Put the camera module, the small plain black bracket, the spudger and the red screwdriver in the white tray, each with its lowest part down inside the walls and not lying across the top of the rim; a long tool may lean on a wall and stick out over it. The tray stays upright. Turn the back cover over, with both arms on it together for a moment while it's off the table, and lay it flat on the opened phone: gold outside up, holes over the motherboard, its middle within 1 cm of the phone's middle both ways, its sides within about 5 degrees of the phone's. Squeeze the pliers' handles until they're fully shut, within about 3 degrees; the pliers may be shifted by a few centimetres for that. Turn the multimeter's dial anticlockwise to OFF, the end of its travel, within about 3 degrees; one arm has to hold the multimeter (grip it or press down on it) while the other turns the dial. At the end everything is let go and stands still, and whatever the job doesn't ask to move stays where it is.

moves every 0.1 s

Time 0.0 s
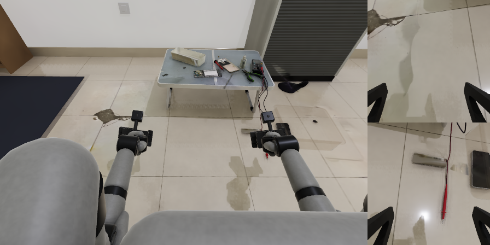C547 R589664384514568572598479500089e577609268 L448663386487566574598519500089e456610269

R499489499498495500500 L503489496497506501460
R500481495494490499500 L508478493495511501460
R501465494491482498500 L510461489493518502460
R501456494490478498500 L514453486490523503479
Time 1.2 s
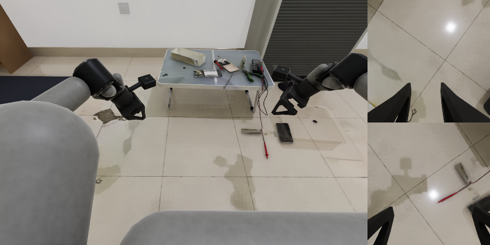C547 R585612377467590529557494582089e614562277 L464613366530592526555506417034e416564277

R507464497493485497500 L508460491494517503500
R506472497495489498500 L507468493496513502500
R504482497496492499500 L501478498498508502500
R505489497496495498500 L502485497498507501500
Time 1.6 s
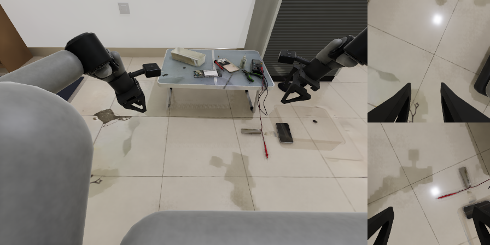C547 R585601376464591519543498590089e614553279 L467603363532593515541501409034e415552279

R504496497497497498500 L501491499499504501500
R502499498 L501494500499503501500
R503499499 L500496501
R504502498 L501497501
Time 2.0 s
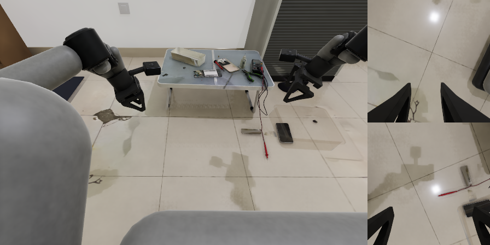C547 R586599376465592516541499591089e614552280 L467601362532594512537499407034e415550279

R504503498 L501498501
R503503498 L502498501
R503503498 L502498501
R503503498 L502498501
R502503499 L501498501
R501502499
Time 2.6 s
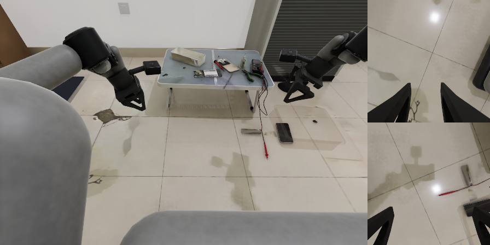C547 R586600376465592516541500591089e614552280 L467600362532594512537500407034e415550280

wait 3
B505500499
B510501498
B515501497
B518501496
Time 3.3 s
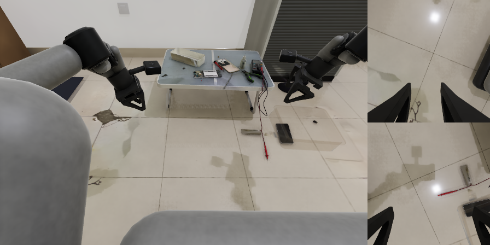C546 R587589374465592516541500591089e615541279 L468590361532594512536500407034e416539279

B519501495
B519501495
B519501495
B519501495
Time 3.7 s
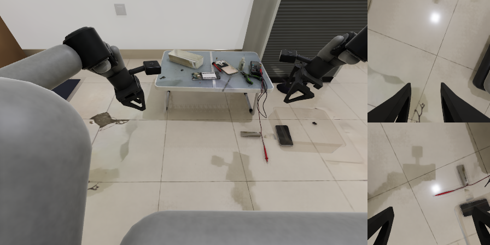C546 R588595373466592516542500591089e615547276 L469595361532594512535500406034e416544279

B520502496
B520502496
B520502495
B520502495
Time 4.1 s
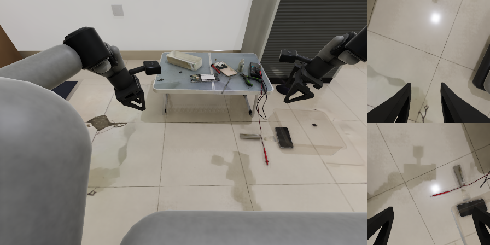C546 R587594373465592516541500591089e614546277 L467595360532594512536500407034e415544278

B519501495
B519501495
B519501495
B519502496
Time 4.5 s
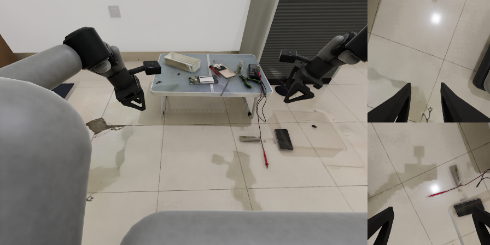C546 R587595376465592516541500591089e615547280 L468595363532594512536500407034e415545280

B519502496
B520502495
B520501495
B520501495
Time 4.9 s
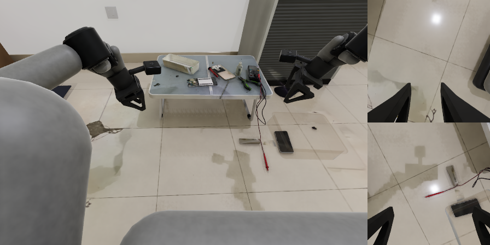C546 R586594375465592515540500592089e615546279 L467595360532594513538500407034e416544277

B520501495
B519501496
B519501495
B519501495
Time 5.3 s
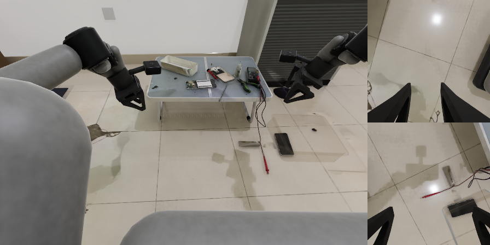C547 R589596372465592515539500592089e619547277 L470596356531594513538500408034e420545273

B519501496
B519501495
B519501495
B519501495
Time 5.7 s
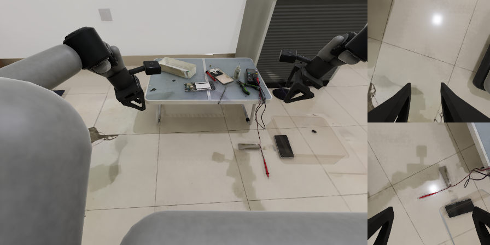C546 R585594380465592516540500591089e613545284 L466594366532594512537500407034e414543283

B520501495
B520501496
B520501496
B520501496
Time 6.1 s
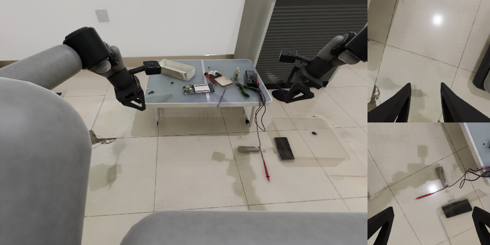C546 R583595374465592516541500591089e610547278 L463595361532594512536500407034e411544279

B519501495
B519500495
B519500495
B519500495
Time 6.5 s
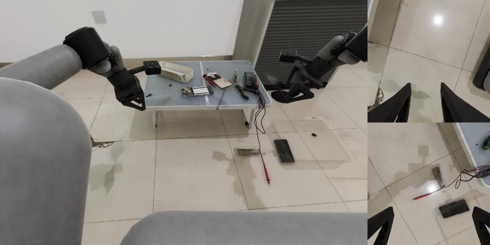C546 R587594371465592515540500592089e616545276 L468594357532594513537500407034e416543274

B520500495
B520500495
B520500496
B520500496
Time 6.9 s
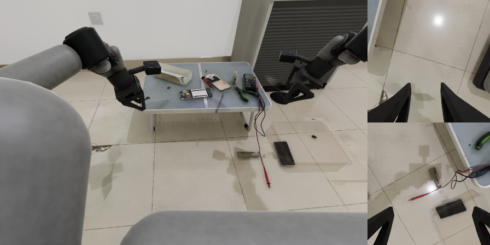C546 R585594373465592516540500592089e613545278 L466594359532594512537500407034e414543277

B519500495
B519501495
B519501495
B519500495
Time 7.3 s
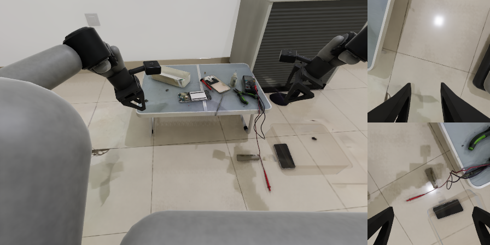C546 R585594374465592516540500592089e613546279 L466594360532594512537500407034e414544278

B520500495
B520500495
B520500496
B520500496
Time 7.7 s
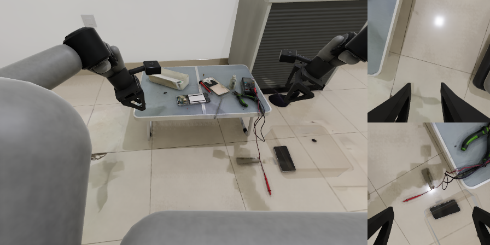C546 R585595372465592516541500591089e612547276 L465595359532594512536500407034e413544276

B519500496
B519500495
B519500495
B519500495
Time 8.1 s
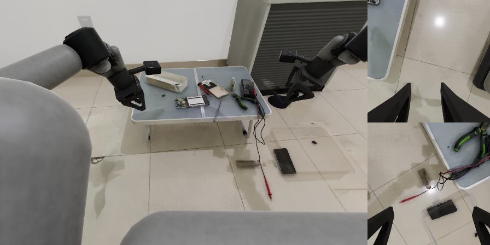C546 R588595371465592516541500591089e615547275 L469596359532594512536500407034e416545277

B520501495
B520501495
B520501496
B520500495
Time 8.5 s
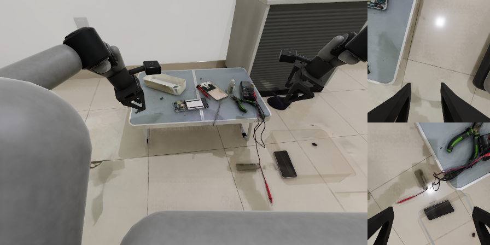C546 R583600372465592515540500592089e611552277 L464600358532594513537500407034e412550275

B520500495
B519500495
B519500495
B519500496
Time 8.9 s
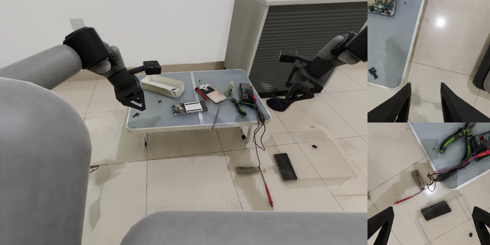C547 R585596373465592515539500592089e615548278 L466596357531594513539500408034e416546273

B519500496
B520500495
B520500495
B520500495
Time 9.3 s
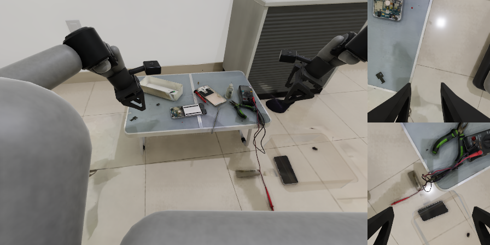C547 R586595373465592515539500592089e615547278 L467596358532594513538500407034e416545274

B520500495
B520500496
B519500496
B519501495
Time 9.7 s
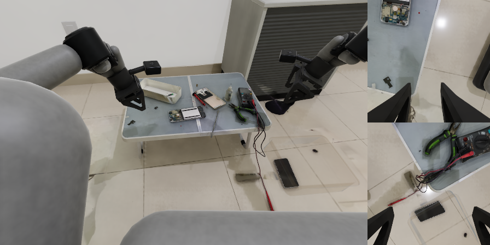C546 R585593373465592515540500592089e613545277 L466594359532594513537500407034e414543276

B519501495
B519501495
B520500495
B520500495
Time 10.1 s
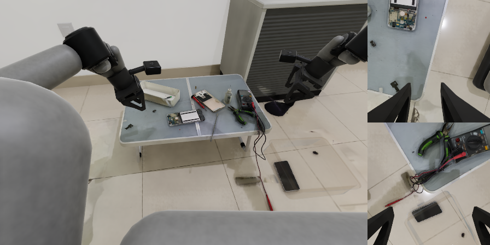C546 R585595371465592515540500592089e613547276 L466596357532594513537500407034e414545274

B520500496
B520500496
B520500495
B520500495
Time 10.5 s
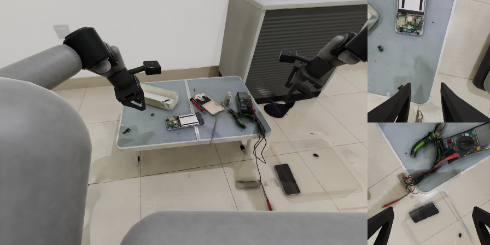C546 R584593373465592516541500591089e612545277 L465594360532594512536500407034e413543277

B519500495
B519500495
B519500495
B519501496
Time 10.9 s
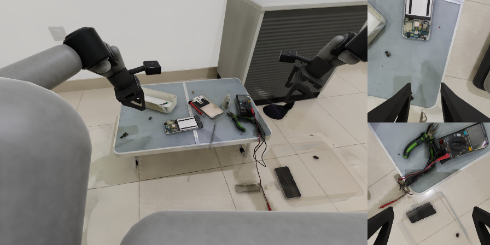C546 R588594375465592516541500591089e616546279 L468594361532594512537500407034e416543279

B520501495
B520501495
B520500495
B520500495
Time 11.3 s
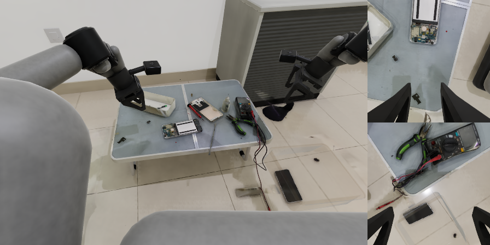C546 R587595373465592516541500591089e615546277 L468595359532594512536500407034e415544277

B520500495
B520500496
B519500496
B519500495
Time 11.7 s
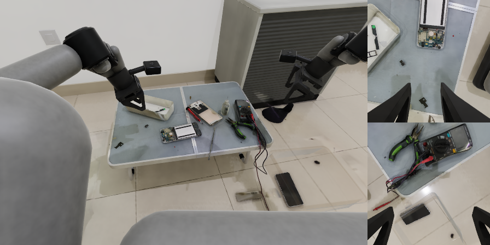C546 R584598375465592516540500591089e612550279 L465598361532594512537500407034e413548278

B519500495
B519500495
B520500495
B520501496
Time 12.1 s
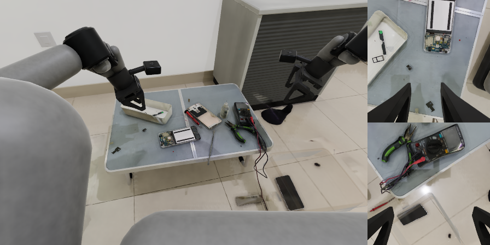C546 R587595373465592516541500591089e614547277 L467595359532594512537500407034e415545277

B520501496
B520501495
B520500495
B520500495
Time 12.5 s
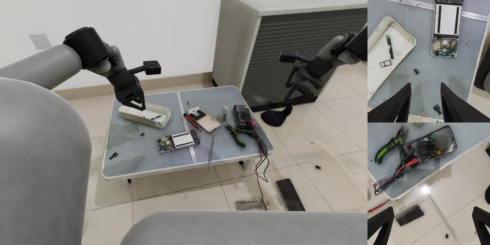C547 R583595376465592515539500592089e612547281 L464596361532594513538500407034e413545278

B519500495
B519500496
B519500496
B520500495
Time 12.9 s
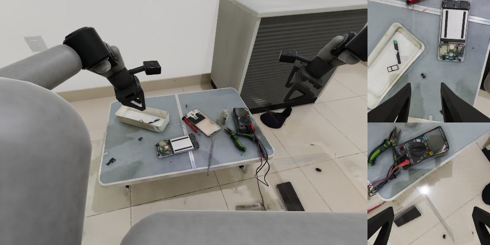C546 R583594373465592516540500591089e611545277 L463594359532594512537500407034e411543276

B520500495
B520501495
B520501495
B519501495
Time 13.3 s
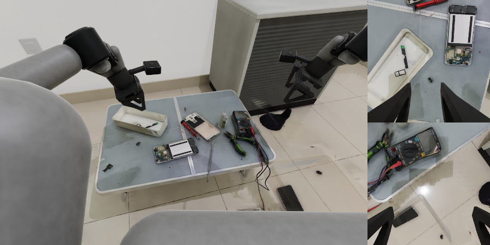C546 R587596372465592516540500592089e615548277 L468597358532594512537500407034e416546276

B519500495
B519500496
B520500496
B520500495
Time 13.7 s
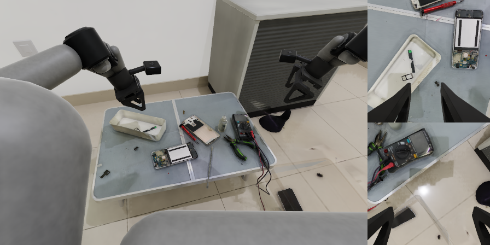C546 R586596375465592515539500592089e615548280 L467597360532594513538500407034e416546277

B520500495
B515500497
B510500498
B505500499
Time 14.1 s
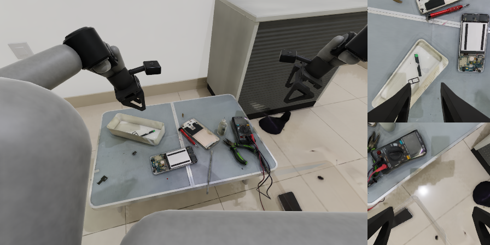C546 R581590373465592516541500591089e608542277 L461591360532594512536500407034e409540278

hold
hold
hold
L494507492500505501513
L487514483500511502513
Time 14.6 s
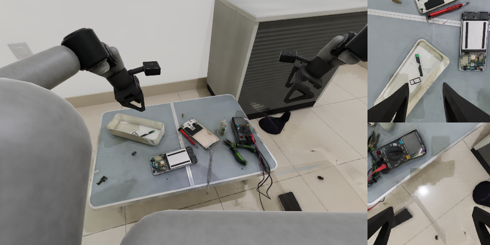C546 R581590373465592516541500591089e608542277 L460592359531594512531501405042e408538276

L476527468499517505508
L471532460499521506500
L466536455499524506500
L463538455500525507500
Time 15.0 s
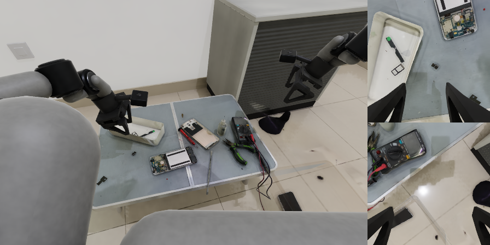C546 R581590373465592516541500591089e608542277 L449604345527596503499503400046e403530265

L463537454500525507500
L464537453499526507500
L468535456499523507500
L470531463499519506500
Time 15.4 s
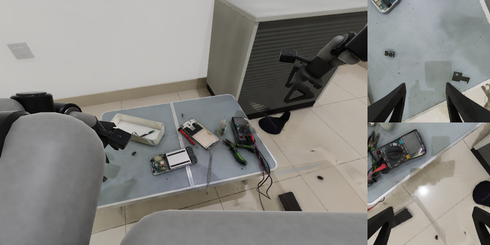C546 R581590373465592516541500591089e608542277 L437617329518598496463503407046e403520259

L477524471499515504500
L481519477500512504500
L489513484500509502500
L492509488499506501500
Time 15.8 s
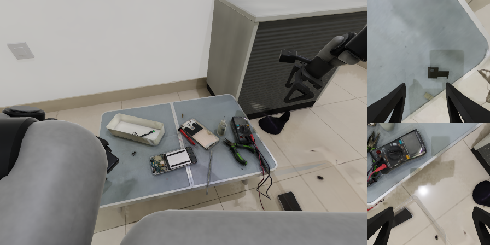C546 R581590373465592516541500591089e608542277 L431623321513599493449501414046e403518258

L495506492500503501500
L496504494
L498503496
L500502498
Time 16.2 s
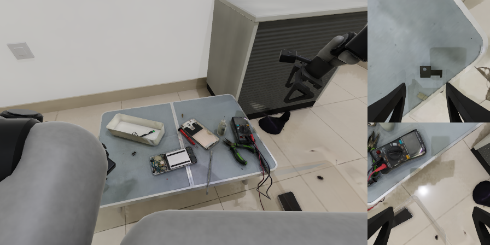C546 R581590373465592516541500591089e608542277 L429625320512599493448501415046e403517258

L501501499
L501501499
hold
L501501499
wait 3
L500503498
L500506497
L501506497
L501505497
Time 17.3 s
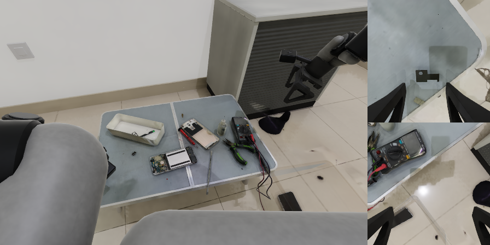C546 R581590373465592516541500591089e608542277 L428626319512599493447500415046e403518258

L500506498
L499506497
L500507498
L501507499
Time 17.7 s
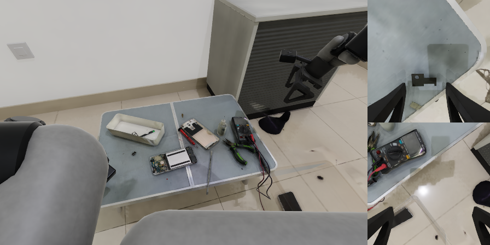C546 R581590373465592516541500591089e608542277 L428629317512599493447500415046e403519259

L502506500
L501504501
L500503502
L499503501
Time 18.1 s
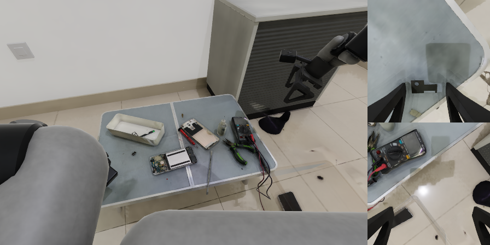C546 R581590373465592516541500591089e608542277 L429630317512599492447500415046e402520259

L499503501
L499502502
L500503502
L499503501
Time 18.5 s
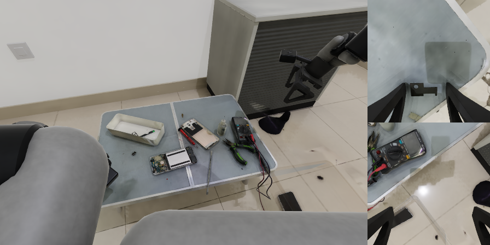C546 R581590373465592516541500591089e608542277 L429631317512599492447500415046e402521259

L499503501
L500500500
hold
L500499501
L499498501
L499497501
L499498502
L500499501500500500460
L500499501500500500460
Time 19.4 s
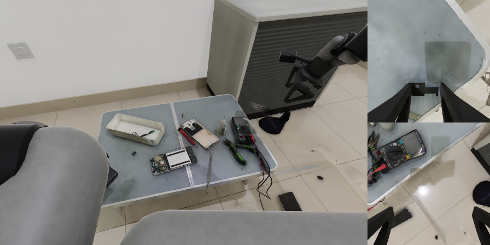C546 R581590373465592516541500591089e608542277 L429631317512599492447500415031e402521259

L500499501500500500467
L500498501500500500472
L500499501500500500472
L500499501500500500472
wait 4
L502491508500494500490
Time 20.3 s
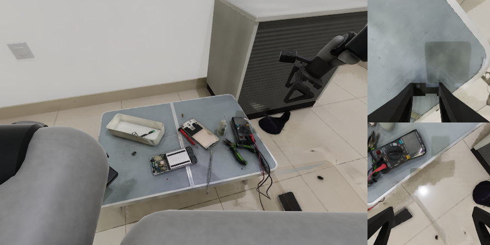C546 R581590373465592516541500591089e608542277 L429631317512599493448500414029e402521259

L504483516500488501490
L507471526500481502490
L509464532500476503490
L511465539501474503490
